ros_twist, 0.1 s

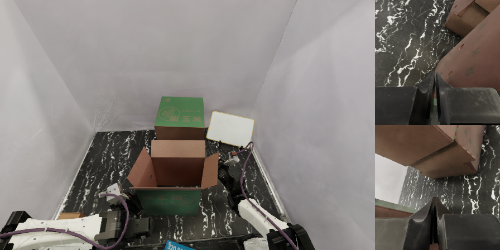R 339 -148 173, 87 47 -15, 21 -63 -75, 0. L 175 163 182, 93 17 -33, 30 -88 37, 0. Camera -78 -56 867, 71 0 -71, 2 -100 1

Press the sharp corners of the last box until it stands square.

right_twist: {linear: {x: 0.012, y: 0.055, z: 0.001}, angular: {x: -0.03, y: 0.02, z: -0.01}}
right_gripper: {position: 0.000}
left_twist: {linear: {x: 0.003, y: -0.002, z: -0.003}, angular: {x: 0.02, y: 0.00, z: -0.02}}
left_gripper: {position: 0.000}
